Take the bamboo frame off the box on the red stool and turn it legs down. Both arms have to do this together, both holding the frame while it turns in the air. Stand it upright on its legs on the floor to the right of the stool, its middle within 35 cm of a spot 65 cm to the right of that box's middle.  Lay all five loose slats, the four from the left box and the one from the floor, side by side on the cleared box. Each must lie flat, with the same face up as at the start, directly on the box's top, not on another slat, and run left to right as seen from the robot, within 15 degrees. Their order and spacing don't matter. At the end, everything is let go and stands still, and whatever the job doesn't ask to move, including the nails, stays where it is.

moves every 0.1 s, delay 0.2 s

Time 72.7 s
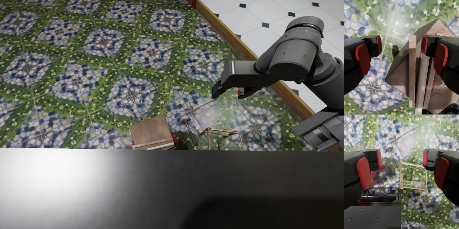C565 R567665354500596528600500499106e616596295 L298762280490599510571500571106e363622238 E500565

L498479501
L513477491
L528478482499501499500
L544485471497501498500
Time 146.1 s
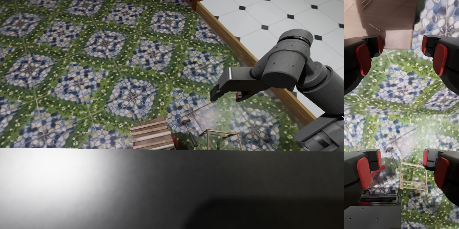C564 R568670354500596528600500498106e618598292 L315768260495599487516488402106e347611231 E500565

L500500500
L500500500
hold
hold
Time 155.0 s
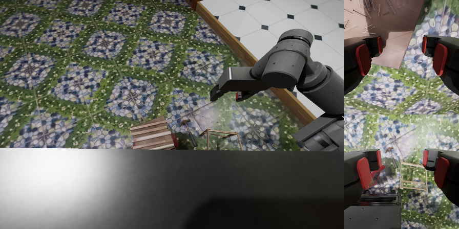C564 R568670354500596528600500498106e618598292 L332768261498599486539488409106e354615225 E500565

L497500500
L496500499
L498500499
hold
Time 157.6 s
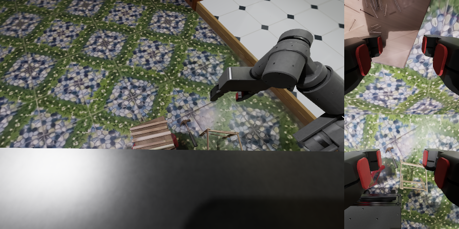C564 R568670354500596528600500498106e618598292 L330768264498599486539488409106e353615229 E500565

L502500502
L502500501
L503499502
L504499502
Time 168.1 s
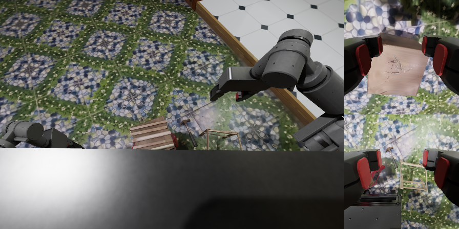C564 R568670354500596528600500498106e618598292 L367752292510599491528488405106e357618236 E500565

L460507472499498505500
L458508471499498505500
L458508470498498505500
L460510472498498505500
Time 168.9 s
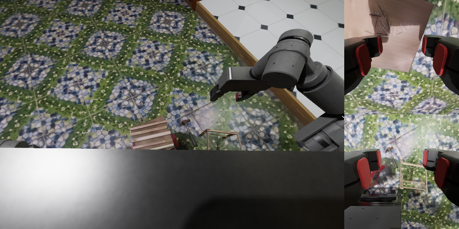C564 R568670354500596528600500498106e618598292 L334761270497599487533489406106e353615228 E500565

L503510501
L507507505
L506506504
L504503502
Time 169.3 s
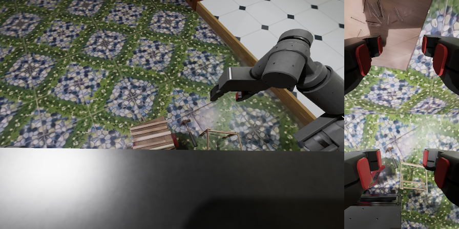C564 R568670354500596528600500498106e618598292 L334767267497599486535488407106e354615229 E500565

L501500501
hold
hold
L502500501
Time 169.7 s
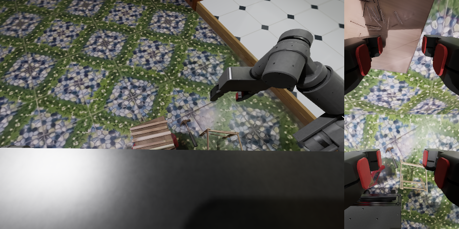C564 R568670354500596528600500498106e618598292 L334767268497599486535488407106e354616230 E500565

L503501502
L502500502
L503500502
L503500501
L503500501
L503500501
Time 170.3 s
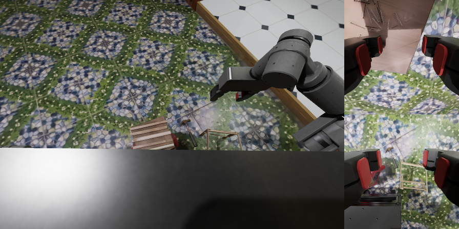C564 R568670354500596528600500498106e618598292 L336768268497599486535488407106e355617230 E500565

L503499501
L503499501
L502500501
L502500501
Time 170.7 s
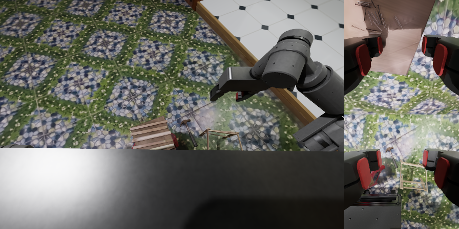C564 R568670354500596528600500498106e618598292 L337768269497599486535488407106e355617230 E500565

hold
hold
hold
hold
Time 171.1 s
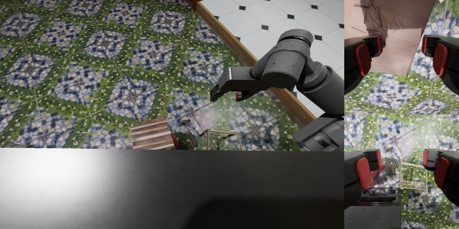C564 R568670354500596528600500498106e618598292 L338768269497599486535488407106e355617230 E500565

L498499499
L496498498
L496491498
L496485499
L503476504
L511469511
L520472518501500498500
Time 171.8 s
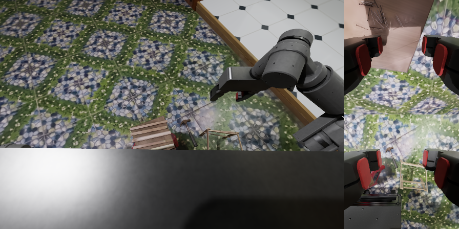C564 R568670354500596528600500498106e618598292 L337761269497599486534488407106e354616228 E500565

L526478522502500497500
L530485524502500496500
L533489526502500496500
L535491527502499496500
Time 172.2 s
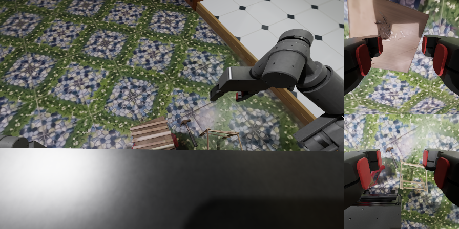C564 R568670354500596528600500498106e618598292 L346752278500599488534489407106e353615228 E500565

L535492527501499495500
L534492527501500495500
L534491529502500495500
L520495515
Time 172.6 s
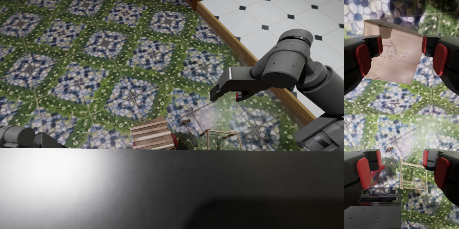C564 R568670354500596528600500498106e618598292 L361749289507599491534489407106e356617233 E500565

L506499505
hold
hold
hold
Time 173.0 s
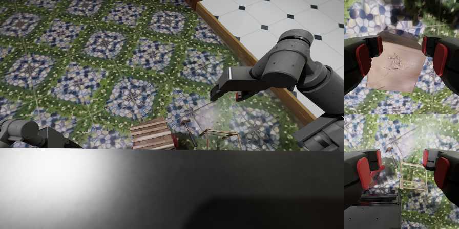C564 R568670354500596528600500498106e618598292 L367747293511599492534489407106e357618236 E500565

hold
hold
hold
hold
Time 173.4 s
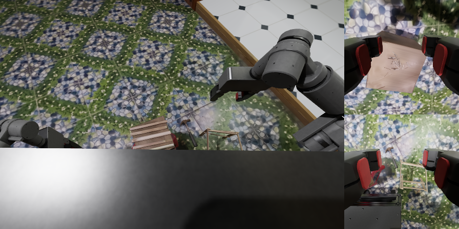C564 R568670354500596528600500498106e618598292 L367747293511599492534489407106e357618236 E500565

hold
hold
hold
hold
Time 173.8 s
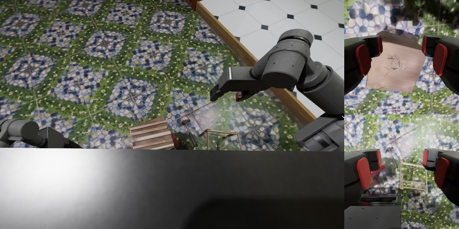C564 R568670354500596528600500498106e618598292 L367747293511599492534489407106e357618236 E500565

hold
hold
hold
hold
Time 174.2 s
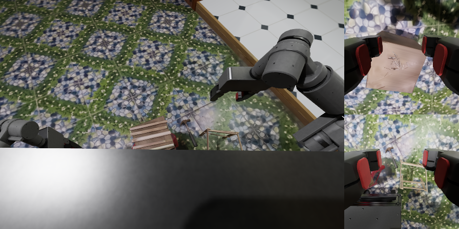C564 R568670354500596528600500498106e618598292 L367747293511599492534489407106e357618236 E500565

done
